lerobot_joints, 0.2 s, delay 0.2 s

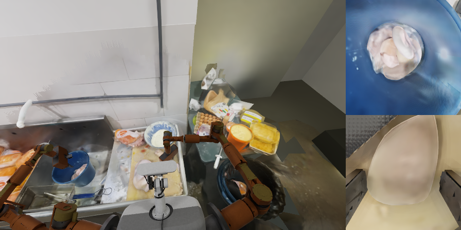R joints 32 78 7 -79 74 93 46, 415 -47 59, 1 -4 -100, 62 -78 3, 48. L joints 8 9 -53 -76 -90 81 58, 484 747 91, 8 -14 -99, -92 -40 -2, 84. Camera -60 -57 1151, 66 -4 -75, -10 -99 -3
{"right_j1.pos": 32.4, "right_j2.pos": 77.9, "right_j3.pos": 6.5, "right_j4.pos": -79.1, "right_j5.pos": 74.3, "right_j6.pos": 93.0, "right_j7.pos": 45.9, "right_grip.pos": 57, "left_j1.pos": 7.9, "left_j2.pos": 8.8, "left_j3.pos": -52.9, "left_j4.pos": -76.3, "left_j5.pos": -90.1, "left_j6.pos": 80.6, "left_j7.pos": 57.9, "left_grip.pos": 100}

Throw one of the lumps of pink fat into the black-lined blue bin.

{"right_j1.pos": 32.4, "right_j2.pos": 78.0, "right_j3.pos": 6.6, "right_j4.pos": -79.0, "right_j5.pos": 74.1, "right_j6.pos": 92.8, "right_j7.pos": 45.9, "right_grip.pos": 41, "left_j1.pos": 7.9, "left_j2.pos": 8.8, "left_j3.pos": -52.9, "left_j4.pos": -76.3, "left_j5.pos": -90.1, "left_j6.pos": 80.6, "left_j7.pos": 57.9, "left_grip.pos": 100}
